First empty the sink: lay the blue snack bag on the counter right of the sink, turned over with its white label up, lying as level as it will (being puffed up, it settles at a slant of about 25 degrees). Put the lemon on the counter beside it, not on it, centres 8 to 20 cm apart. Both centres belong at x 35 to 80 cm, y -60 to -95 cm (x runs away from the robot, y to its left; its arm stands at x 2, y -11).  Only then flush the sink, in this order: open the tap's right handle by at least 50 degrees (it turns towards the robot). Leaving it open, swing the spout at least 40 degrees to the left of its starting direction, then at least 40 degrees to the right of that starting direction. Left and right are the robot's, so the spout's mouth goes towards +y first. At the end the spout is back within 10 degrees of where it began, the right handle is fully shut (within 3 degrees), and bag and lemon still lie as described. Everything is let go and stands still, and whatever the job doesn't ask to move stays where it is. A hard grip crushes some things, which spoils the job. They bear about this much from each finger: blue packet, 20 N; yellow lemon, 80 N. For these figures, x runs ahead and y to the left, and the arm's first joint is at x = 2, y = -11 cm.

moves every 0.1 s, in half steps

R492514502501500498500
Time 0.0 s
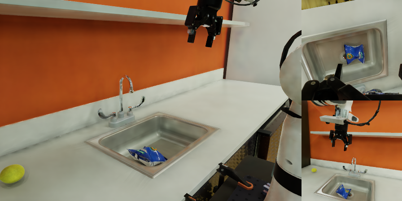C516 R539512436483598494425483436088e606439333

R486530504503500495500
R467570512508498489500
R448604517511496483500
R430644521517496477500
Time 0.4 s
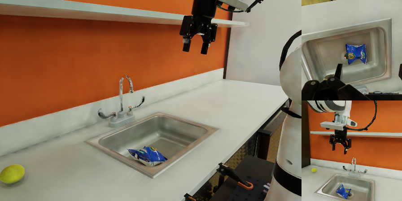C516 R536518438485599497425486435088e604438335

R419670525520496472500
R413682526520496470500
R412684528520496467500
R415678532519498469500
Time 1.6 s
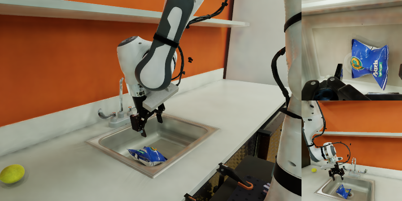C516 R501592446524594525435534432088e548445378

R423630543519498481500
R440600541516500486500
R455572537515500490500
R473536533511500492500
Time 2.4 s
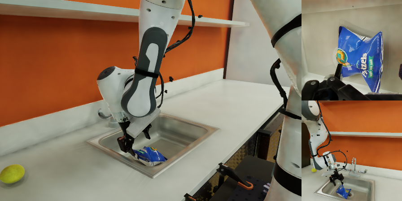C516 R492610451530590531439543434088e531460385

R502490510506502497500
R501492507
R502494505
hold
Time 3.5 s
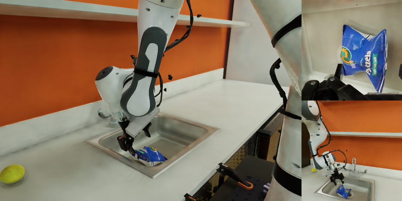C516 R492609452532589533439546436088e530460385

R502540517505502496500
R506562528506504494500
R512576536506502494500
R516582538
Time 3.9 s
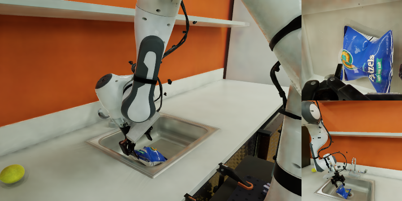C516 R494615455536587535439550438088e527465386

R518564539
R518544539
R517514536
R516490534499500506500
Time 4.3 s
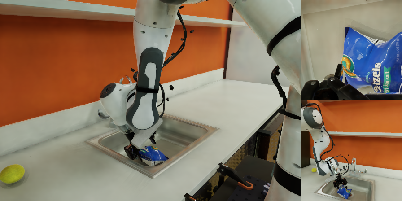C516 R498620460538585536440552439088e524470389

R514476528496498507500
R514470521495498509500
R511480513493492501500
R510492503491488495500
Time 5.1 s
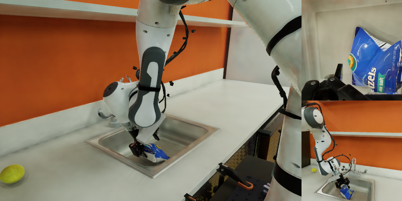C516 R503619464541583537447555436088e524470390

R500528500493492492500
R499518502494494494500
R497510501495494497482
R496508498495494497482
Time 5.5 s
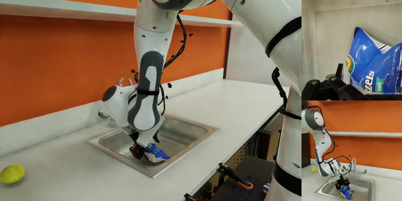C516 R503622465543582537449556435081e523473391

R496506498495496497484
R497506496496496500494
R497506496
R499506497
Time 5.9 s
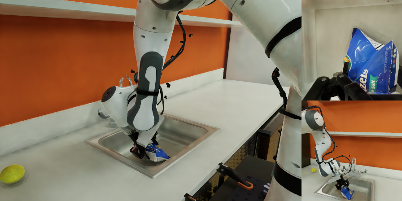C516 R503622464543582537451556433070e523473391

R499504497
hold
hold
hold
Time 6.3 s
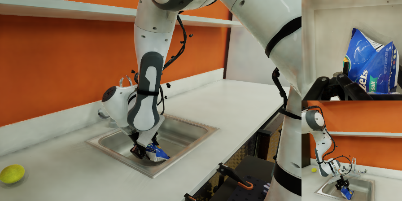C516 R503622464543583536451555432070e523473391

R497502501500502500500
R495502504
R495502509504504497500
R496502512505506496500
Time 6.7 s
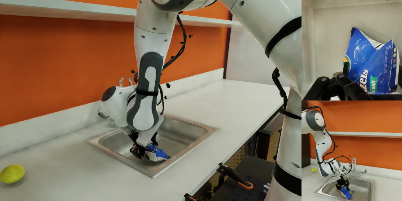C516 R502622465543583536450555433070e523473392

R500502509505506496500
R501502507503506495500
R503500504502504496500
hold
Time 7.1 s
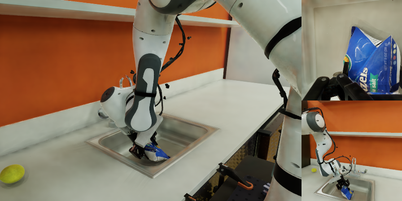C516 R502623466544582536450556434070e522475392

R503498499
R503496499
R503498499
hold
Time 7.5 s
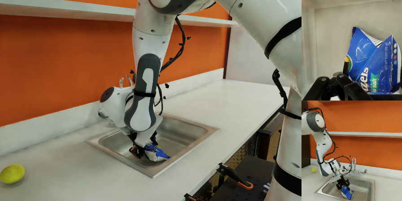C516 R502623466545582536450556434070e522475392

hold
hold
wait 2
R499500502
R499500502501500503493
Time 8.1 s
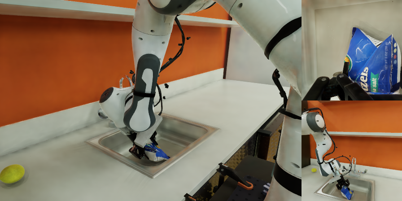C516 R502623466545582536450557434069e522475392

R498500504501500503493
R501500503499500502494
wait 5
R502494501
R502486501
R502458501
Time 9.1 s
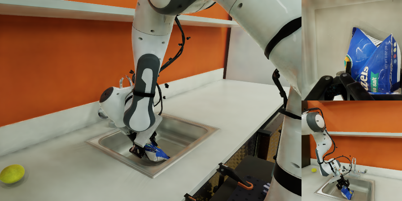C516 R502623466545582536449556435063e522474392

R500430500
R503418499
R508416493
R514436487
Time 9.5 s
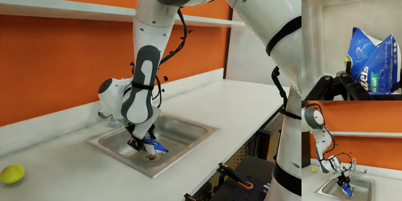C516 R500614468544582537449556435063e524471390

R516458483
R517476482
R516486483
R515488485
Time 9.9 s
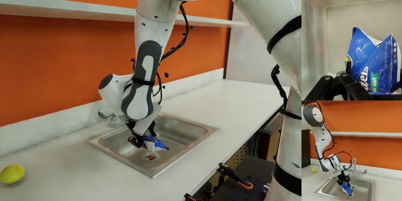C516 R501612468544582536449556435063e526468390

R512486486
R510486490
R506486492
R504490493
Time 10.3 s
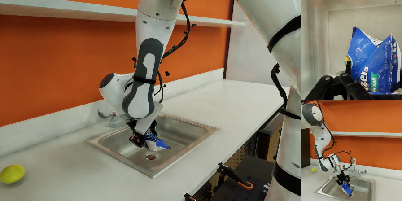C516 R502611467544582536449556434063e527467389

R500496496
hold
R498504499
R497504501
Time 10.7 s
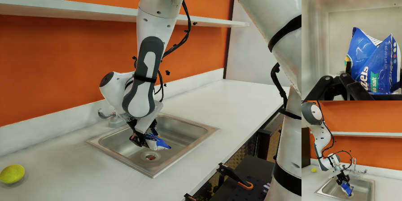C516 R502610466544582536450556434063e527466389

R499504502
R498504504
R498504504
R498504504
R498504504
R498504504
R500490504499502502500
R500478504498502504500
R504442509492506511500
R507406513487510516500
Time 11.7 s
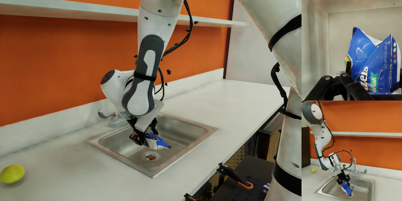C516 R502608467543584533447553434063e530464389

R522368523480518525500
R535342528476526532500
R556338539474536540500
R572346547474544545500
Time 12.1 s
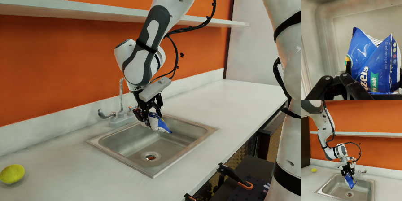C516 R506588474533593516429535439063e543454390

R586376559474550549500
R594406570476554553500
R598440588479558557500
R599464603482562559500
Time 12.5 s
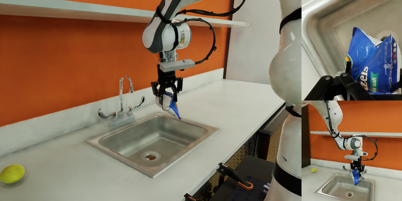C516 R522573484506600497408505461063e558447391

R600482614487562559500
R599492621490562561500
R598500627495560561500
R598506631498560563500
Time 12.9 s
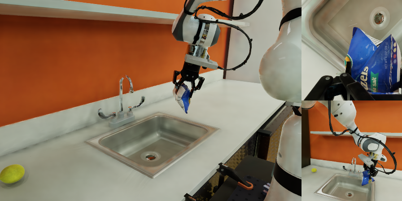C516 R538569500472596495404472494063e569450398

R600510635504558565500
R605514640506556565500
R610520642511552565500
R615526645514548567500
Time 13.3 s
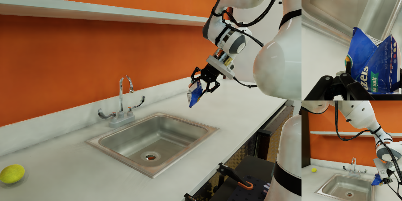C516 R554569518441580512422440518063e581457407

R614534647518544564500
R617540646521542563500
R610550638520536556500
R602556631521530550500
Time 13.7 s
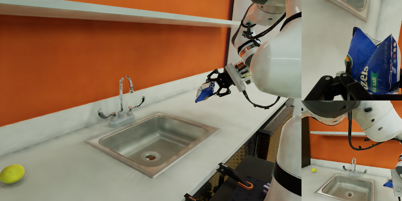C516 R572572535424556533450417525063e595471416

R588566615518524539500
R574574603516520534500
R554578581512514524500
R540580565509510516500
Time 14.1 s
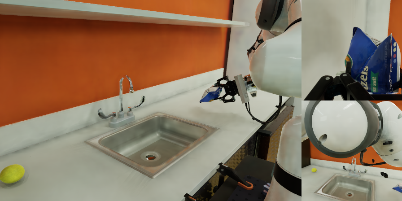C516 R582580548420539545468408522063e605488422

R524574544504504509500
R514564530
R508550520
R506538514
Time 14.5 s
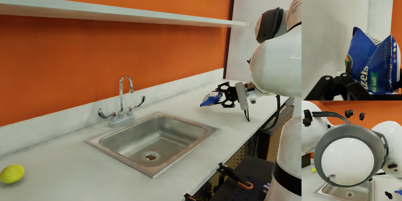C516 R584586551419535547472406520063e607498425

R504530509
R504526505
R504524502
R503524499
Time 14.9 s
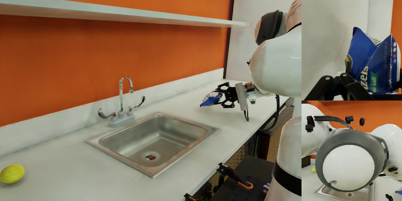C516 R584587552419534547472406520063e607500425

R503524499
R503524499
R503520499
R503512499
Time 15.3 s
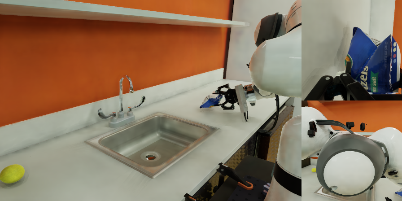C516 R585589552419534547472406520063e607502425

R503506499
hold
hold
hold
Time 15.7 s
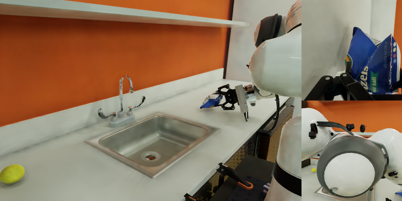C516 R585590553419535547472406521063e607502425

hold
hold
hold
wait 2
R499498497500502500506
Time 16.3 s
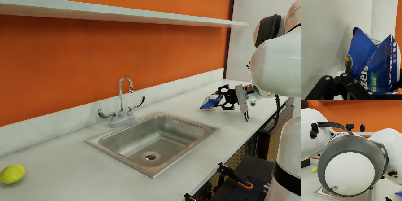C516 R585590552419536547471407521063e607502426

R499496497500502500506
R501498498500502500505
R502500496
R506504494
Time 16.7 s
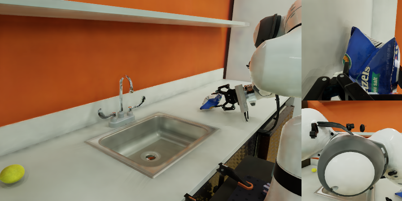C516 R585590553419536547471407521069e607502426

R511508492
R516512488
R521514486
R526512482
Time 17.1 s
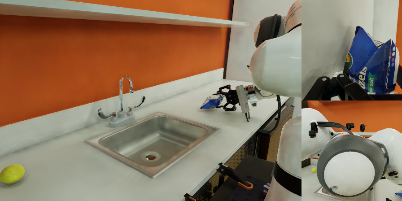C516 R587591552420537547471407522069e607502425

R529508479
R531506476
R532502474
R529500470
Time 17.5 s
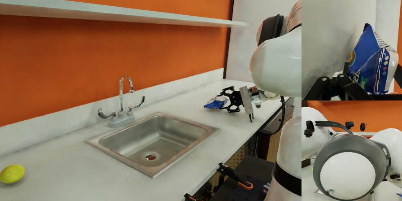C516 R592593550421537548471407524069e609502425

R530498469504496502500
R530490464504494500500
R533480463506494501500
R534460462506494501500
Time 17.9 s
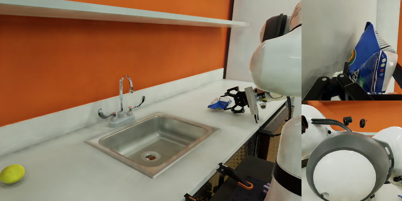C516 R597592548420537548471407524069e611501423

R538442459506496501500
R539432457506496501519
R537426456504496500519
R527438458504496500517
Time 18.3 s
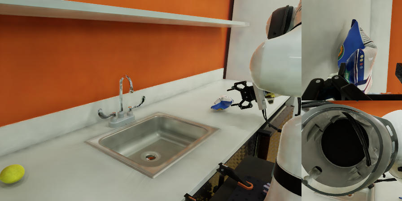C516 R604583545420537548471407523084e614495421

R518454462504496500508
R503474470
R495488475
R491498479
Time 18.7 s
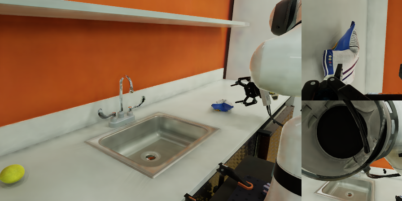C516 R606579542420537548471407523088e614490419

R492500482504494502500
R492500485504494502500
R494498486504496500500
R497498489
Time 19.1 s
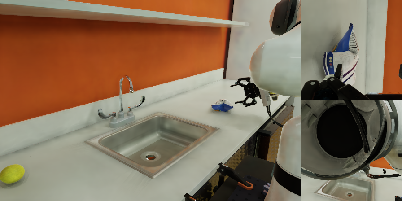C516 R605579541420536547471407523088e615490419

R499498493
R500496496
R500494500
R499496502
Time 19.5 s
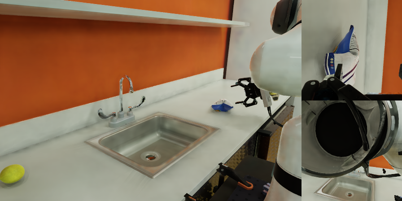C516 R606579540419536547471407521088e615489419

R498498504
hold
hold
hold
hold
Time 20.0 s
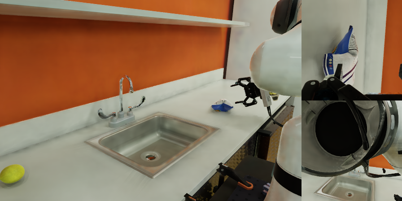C516 R605578540419536547471407521088e615488418

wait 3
R492494494503498499500
R481488485504494497500
R448476461511484492500
R422462438516476486500
R386458408524466481500
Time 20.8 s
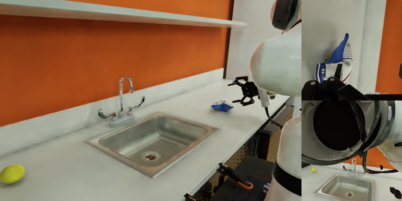C516 R600577538418535545469406515088e614486418

R359458382527458476500
R340470363531454471500
R331480349532452470500
R331490344533452468500
